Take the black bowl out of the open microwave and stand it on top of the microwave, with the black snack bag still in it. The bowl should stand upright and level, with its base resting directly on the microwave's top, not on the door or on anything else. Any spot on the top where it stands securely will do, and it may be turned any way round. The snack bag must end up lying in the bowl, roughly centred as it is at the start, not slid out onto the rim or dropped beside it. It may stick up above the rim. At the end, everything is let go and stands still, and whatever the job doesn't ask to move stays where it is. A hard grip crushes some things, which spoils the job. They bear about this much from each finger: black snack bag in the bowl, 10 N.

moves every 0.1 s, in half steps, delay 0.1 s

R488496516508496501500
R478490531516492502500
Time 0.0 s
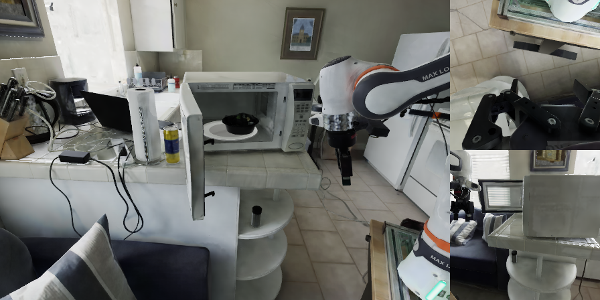C524 R591595404527596498471506405087e670491345

R456480560527486504500
R440472581535482505500
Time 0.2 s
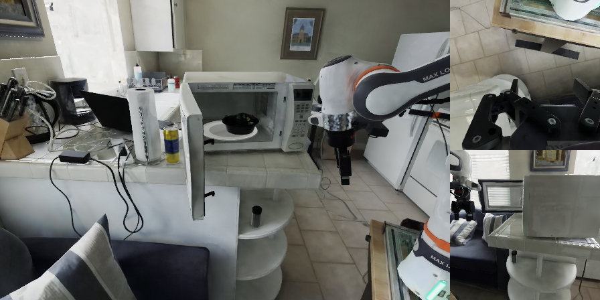C524 R590594407526597504474510404087e669491345

R418462610541482505500
R403454630545480504500
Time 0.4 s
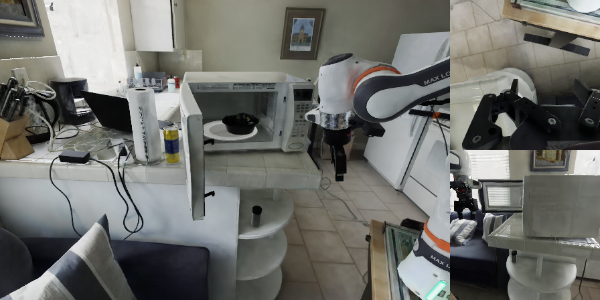C524 R586592411524596511478517404087e668491345

R393450646547480506500
R386450655549480505500
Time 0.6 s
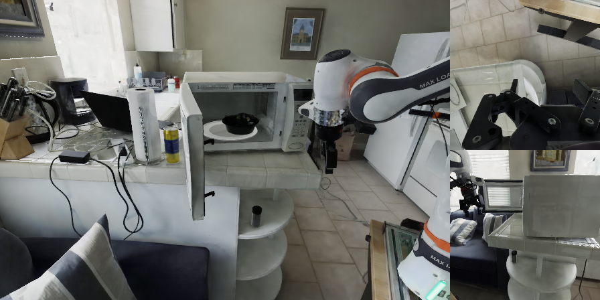C524 R578588423520594527484530406087e664489347

R384452655551478505500
R384452655551478505500
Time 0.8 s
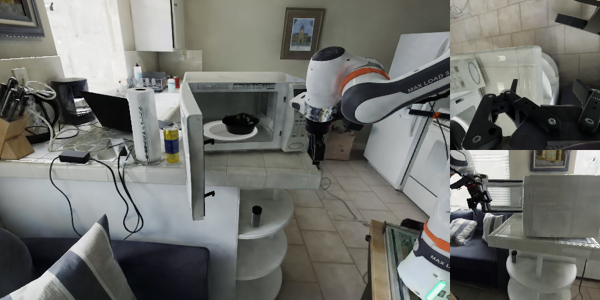C524 R570584434516590540489542410087e658487349

R382452653551476505500
R382452653551476507500
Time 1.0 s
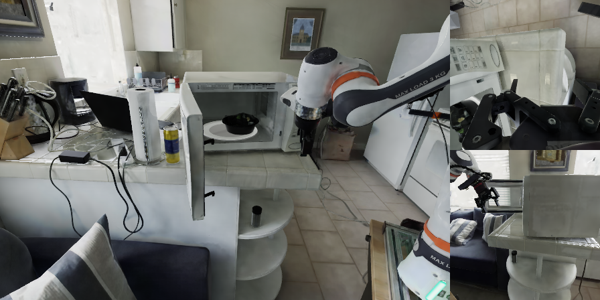C524 R563581444512584553495554416087e652486352

R380452654551476507500
R379452652552476509500
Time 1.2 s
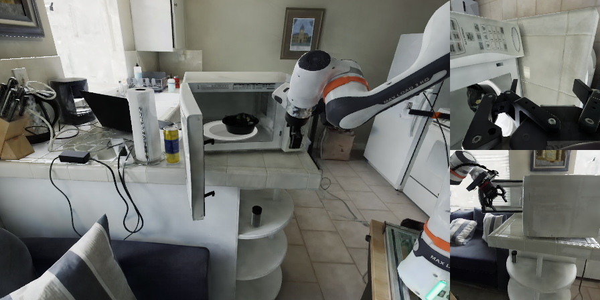C524 R555577455506576565500565424087e646485356

R381454647548478510500
R380454645546478510500
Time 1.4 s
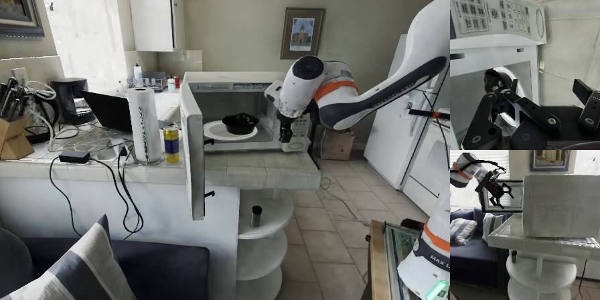C524 R547573465501566575503575434087e640485360

R392460630542480509500
R400464614540480509500
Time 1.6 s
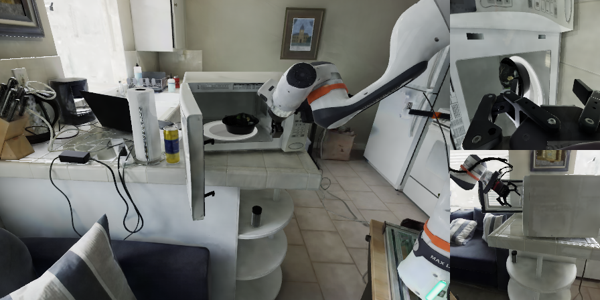C524 R541570475496557582506582443087e635486365

R419474590534482510500
R433478570530482510500
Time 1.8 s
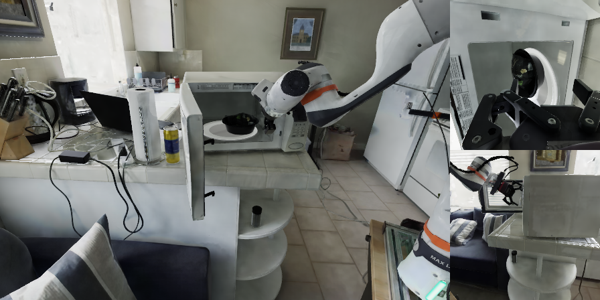C524 R535568482491549587507587452087e631487370

R454484545519488507500
R470486528511492507500
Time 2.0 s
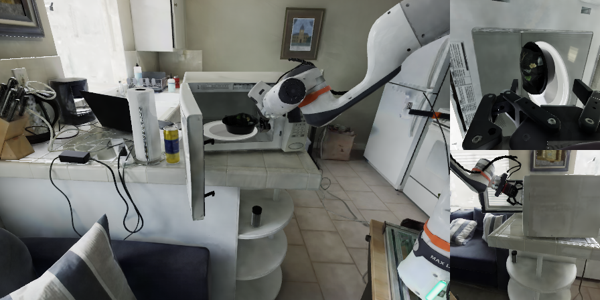C524 R532568485488543589508590457087e628487372

R480488515505496505500
R485488510503496504500
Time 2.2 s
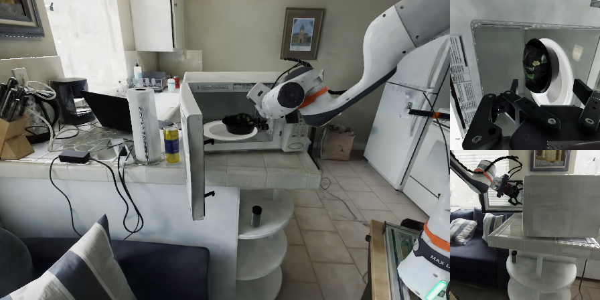C524 R531567486487542590508591459087e627488373

R489488510
R489490510
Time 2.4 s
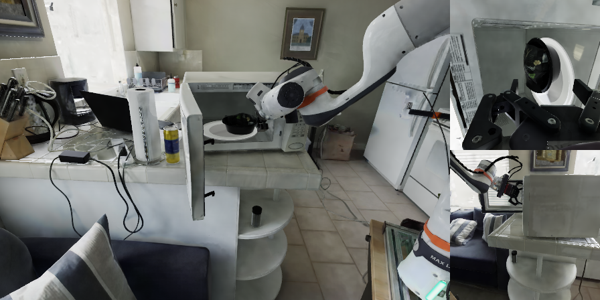C524 R530567486487542590508591459087e627488373

R493492509
R495498507
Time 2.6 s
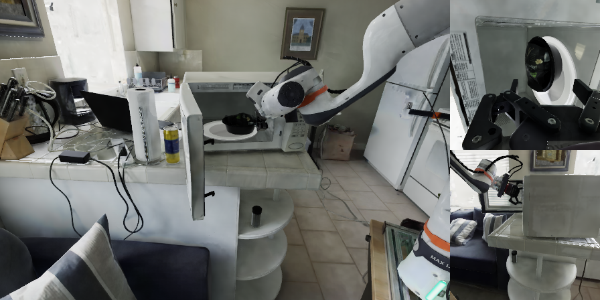C524 R530566487485541590507591459087e627488374

R496500503
hold
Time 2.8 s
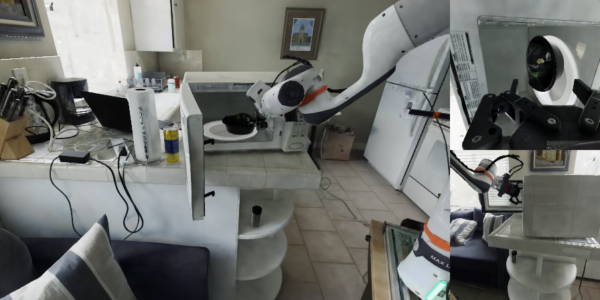C524 R530566487485541590507591459087e627488374

hold
hold
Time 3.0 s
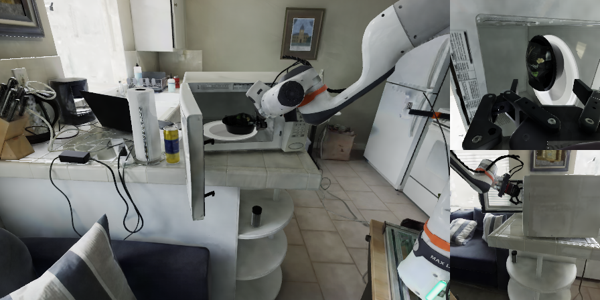C524 R529566487485541590507591459087e627488374

hold
hold
R497514506500500500460
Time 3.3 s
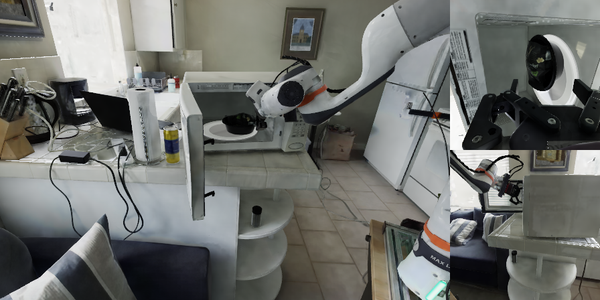C524 R529566487485541590507591459087e627488374

R494528513500502500460
R487548524500502500460
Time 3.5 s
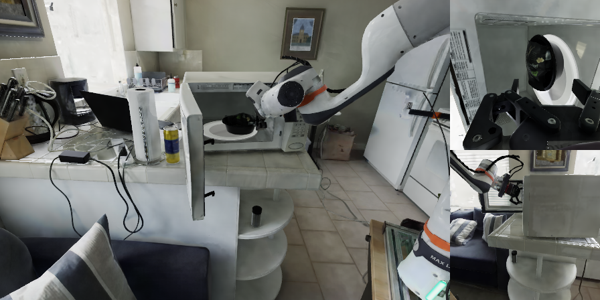C524 R529567487485541590507591459076e626488375

R480564533500502500460
R474576546502502500468
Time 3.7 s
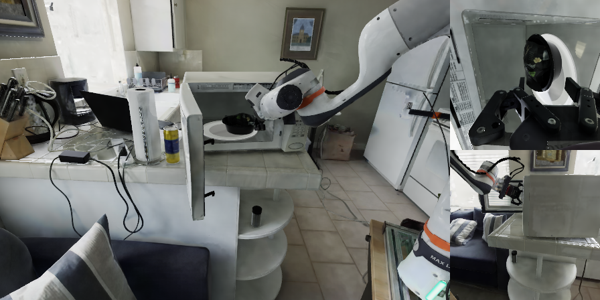C524 R528571489484542590507591459058e624489377

R471580554502502500476
R476564550502502500486
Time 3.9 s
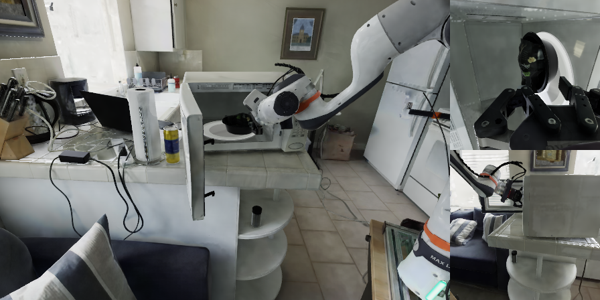C524 R526577492484542589507591459040e621491381

R478550558502504500495
R480538563
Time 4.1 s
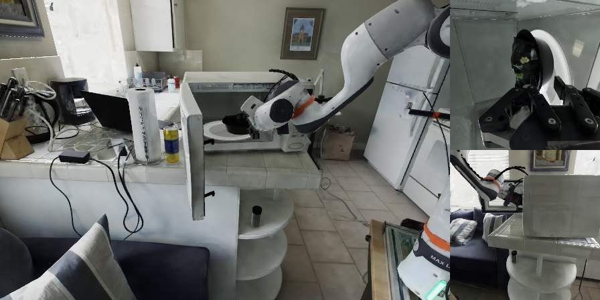C524 R525583495484543589507591458035e618493385

R483524565
R484518563
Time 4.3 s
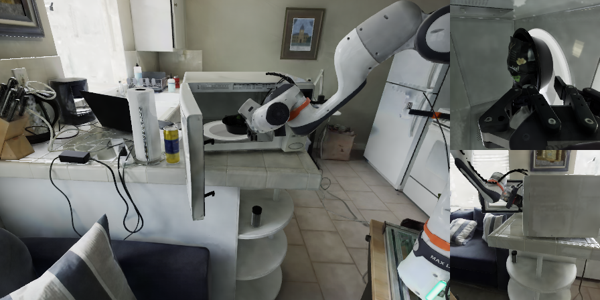C524 R524585499485542589506591458035e615495388

R487510550
R489506538
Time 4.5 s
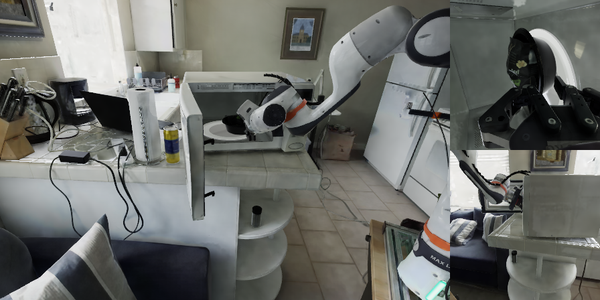C524 R523586503485542590506591459035e613497391

R491502523
R494498513
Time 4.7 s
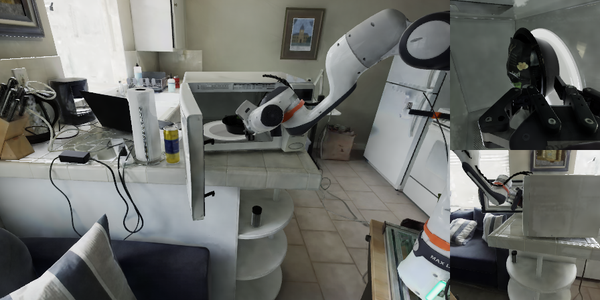C524 R523587505486542590506591459035e613498392

R495498507
R496496503
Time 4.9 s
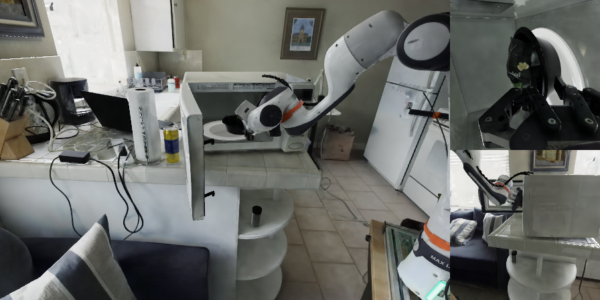C524 R522587506486541590505591459035e612499393

R498498502502498498465
R500498500502498498465
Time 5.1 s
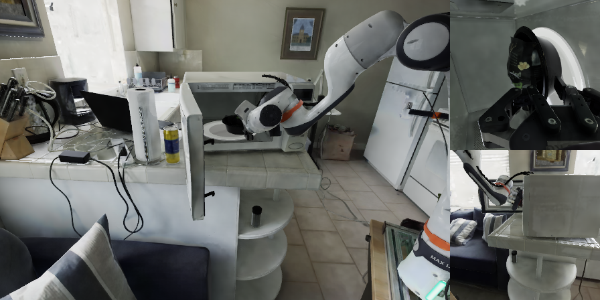C524 R522586506486541590505591459033e612499393

R500498500502498498467
R500498500500500500476
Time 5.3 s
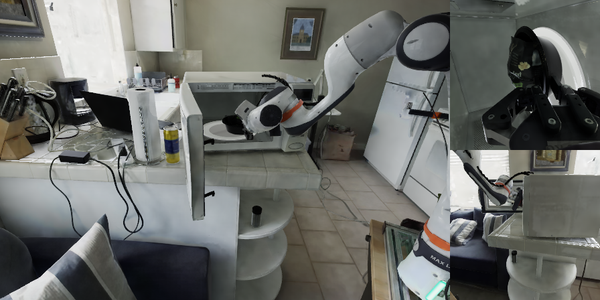C524 R522586506485541590506591459019e612499393

R498498498500500500485
R498498498500500500490
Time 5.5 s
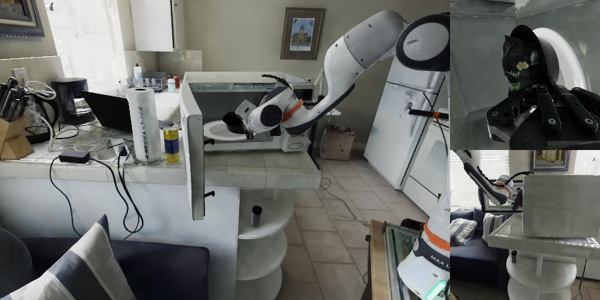C524 R522587506485541590506591459009e612499393

R498498498500500500490
R498498498500500500490
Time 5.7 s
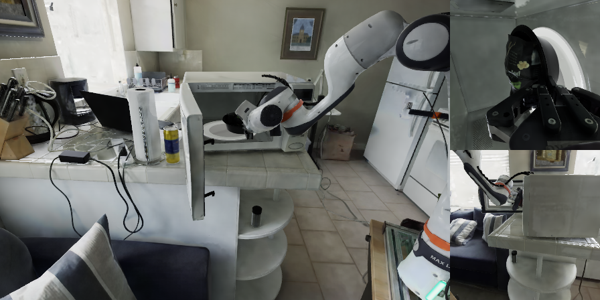C524 R522587506485541590506591459009e612499393

hold
hold
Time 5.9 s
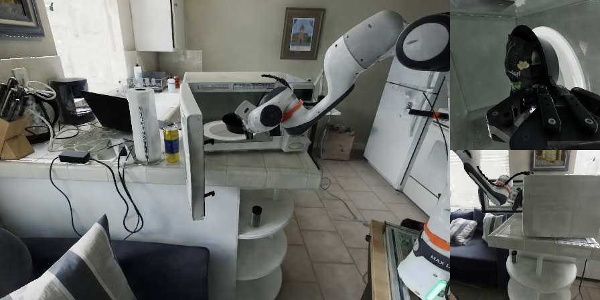C524 R521586506485541590506591460009e612499393

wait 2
R502484500
R502468500
R504450485
R510436466
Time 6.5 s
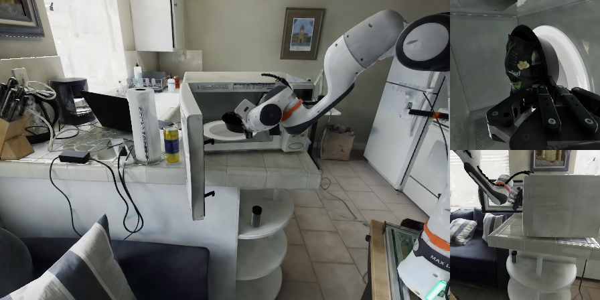C524 R521584507485541590506591460009e612498392

R514448466
R516464470
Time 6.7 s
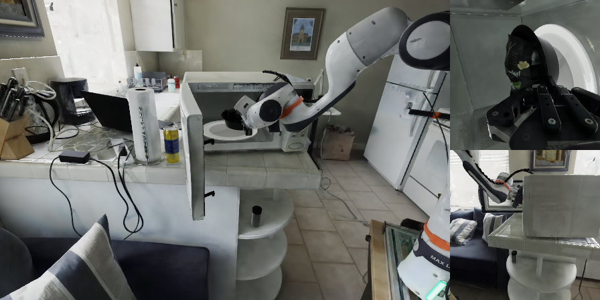C524 R520579506484540590505592460009e613497391

R521486475
R521500479
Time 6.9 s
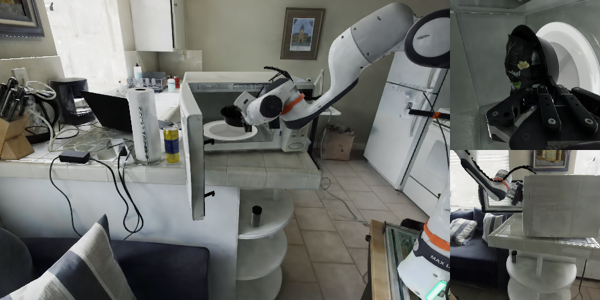C524 R520577505484540590505592461009e614496390

R522502481
R520502483
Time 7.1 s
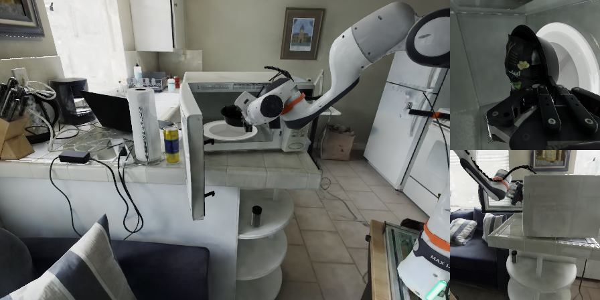C524 R520578504484540590505592460009e614496389

R516498486
R513494488
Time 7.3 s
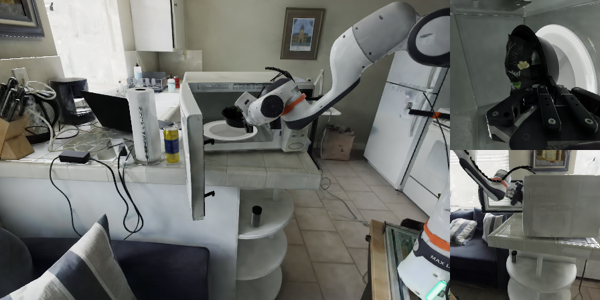C524 R521578503485541590506591459009e615496389

R507494493
R504496497
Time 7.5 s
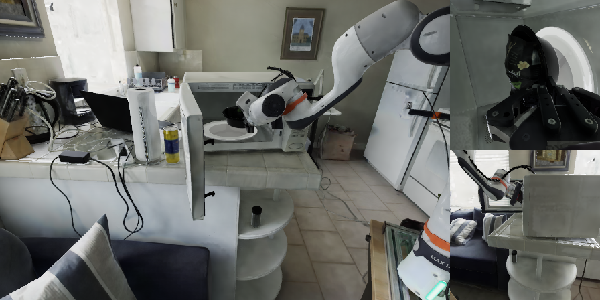C524 R522578503485541590506591459009e615495388

hold
R498502502
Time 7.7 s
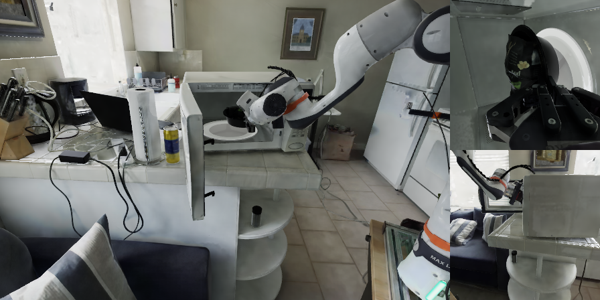C524 R523577502485541590506591459009e616495387

R496504503
R497502505
R499502504
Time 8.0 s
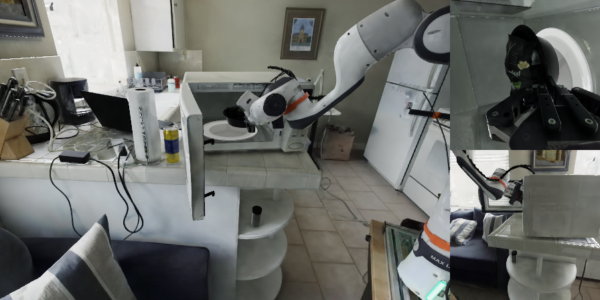C524 R523577502485541590506591459009e616495387

R499502506
R499502504
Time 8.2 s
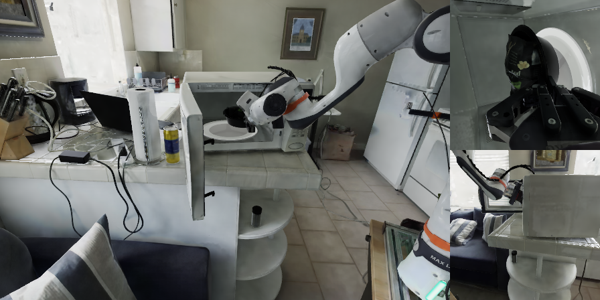C524 R523577502485541590506591459009e616495387

R497502505
R496502503
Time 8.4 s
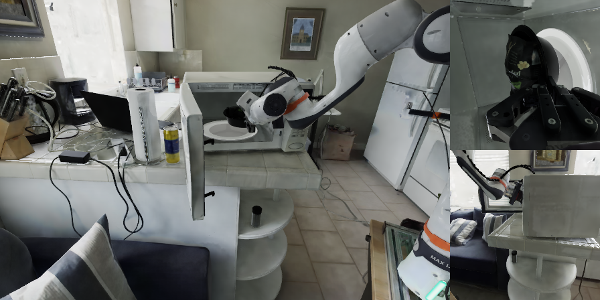C524 R523577502485541590506591459009e616495388

R496502503
R497502505
R497502505
R497502505
R497500505
R497498505
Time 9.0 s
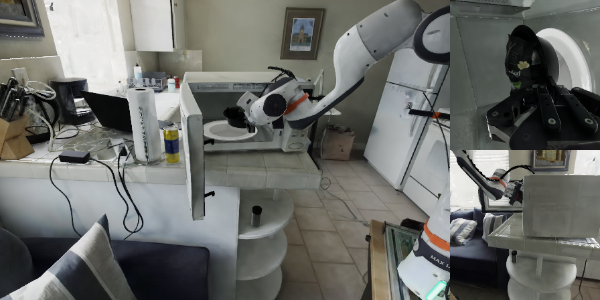C524 R523578502485542590507591459009e616495388

R497498505
hold
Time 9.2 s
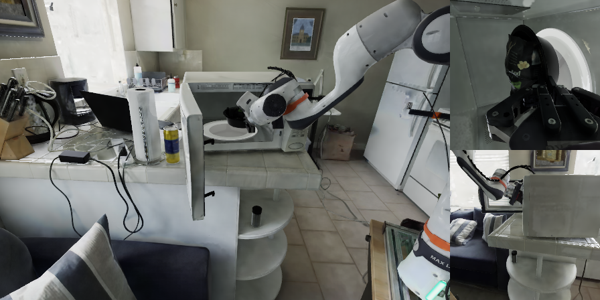C524 R523578502485541590506591459009e616495388

hold
hold
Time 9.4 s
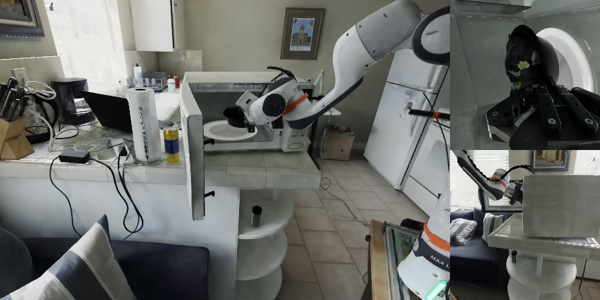C524 R522578503485541590506591459009e616495388

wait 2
R503498479
R507498461498500498490
R513496432
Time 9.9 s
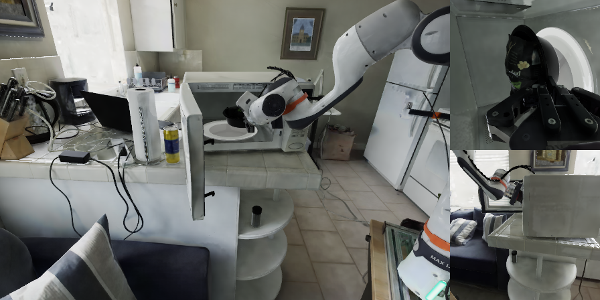C524 R522578502485541590506591459009e616495388

R522494406495502497490
R534490376495502497490
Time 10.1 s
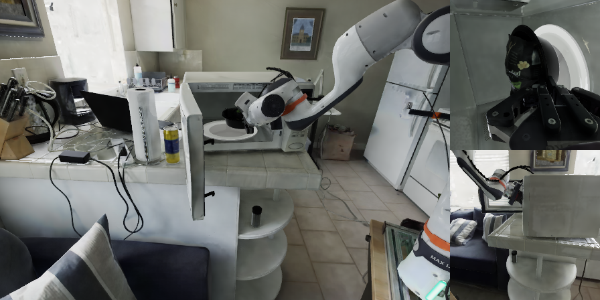C524 R521578499485542589506591458009e616495387

R543484357495502495490
R552480335495500495490
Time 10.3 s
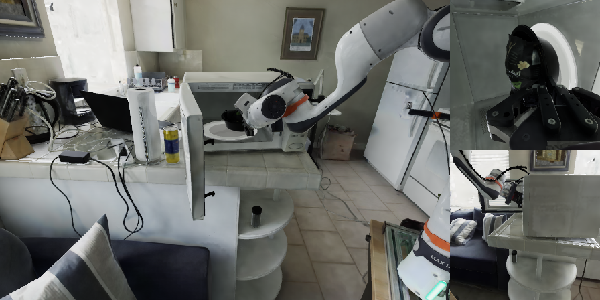C524 R521579490485544589507590456009e618492382

R561478322495500495490
R566474314
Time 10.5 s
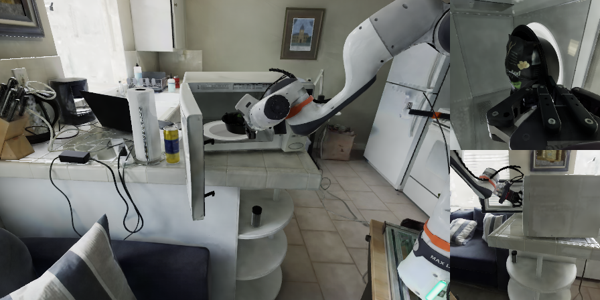C524 R522578478485546588508589455009e621490376

R568472313
R568454319
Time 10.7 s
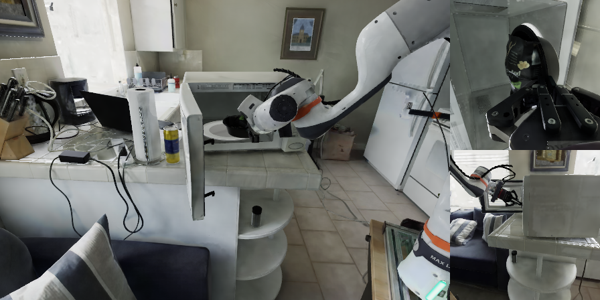C524 R523577465485547587508588454009e626488370

R569438327
R565404352
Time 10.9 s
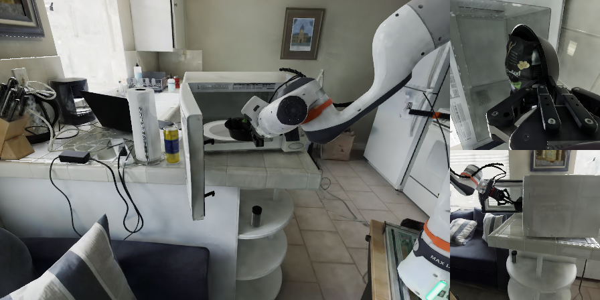C524 R525574452486547587509588453009e632486363

R562376375
R554350410
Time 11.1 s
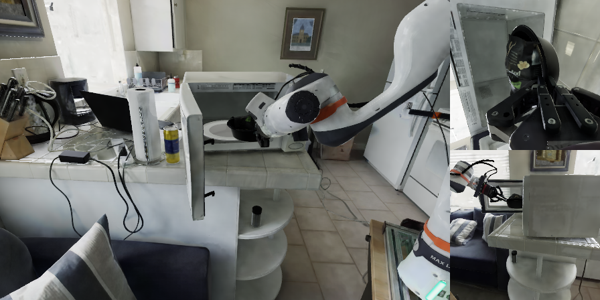C524 R527567442486547587509588453009e639485356

R548336437
R542330464
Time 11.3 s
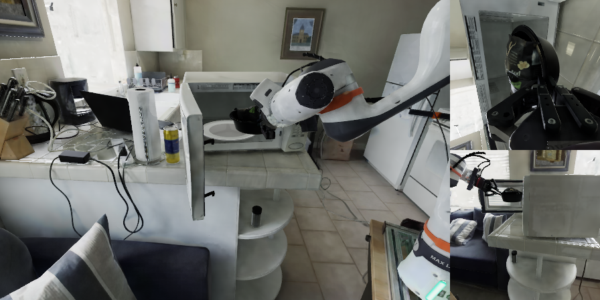C524 R529555436486547587509588454009e647486351

R532328482
R520328501
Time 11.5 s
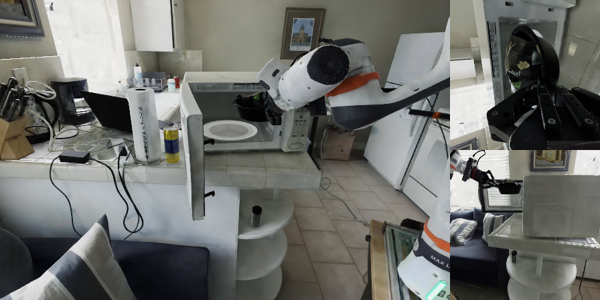C524 R531542434486546588509589455009e653487347

R512330515
R503348550
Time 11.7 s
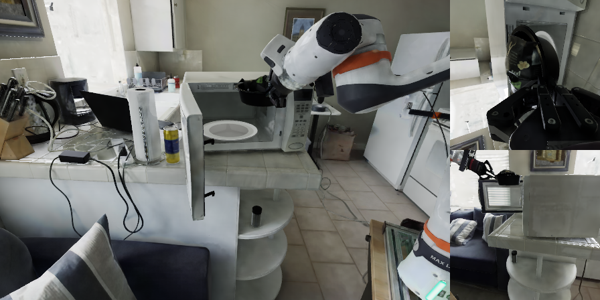C524 R532529435486545588509589456009e656487346

R495364581
R486406619
